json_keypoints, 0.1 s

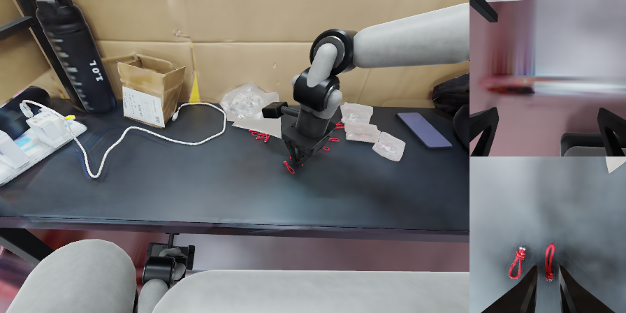R 421 -90 14, 0 1 -100, 71 -71 0, 19. L 359 246 -364, 51 9 -85, -1 -99 -11, 89. Base. Camera 64 62 392, 69 -1 -72, 0 -100 2
{"right": {"points": [420.6, -90.5, 133.7, 406.8, -76.1, 13.8, 434.3, -103.6, 13.6]}, "left": {"points": [297.7, 235.3, -261.5, 358.4, 192.0, -370.2, 359.9, 300.2, -357.8]}, "base": [0.0, 0.0, 0.000]}

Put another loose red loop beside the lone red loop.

{"right": {"points": [422.1, -92.4, 150.4, 404.3, -75.9, 30.8, 436.0, -107.1, 30.0]}, "left": {"points": [297.5, 235.1, -261.7, 358.3, 191.7, -370.3, 359.9, 299.9, -358.0]}, "base": [-0.3, -0.1, 0.000]}
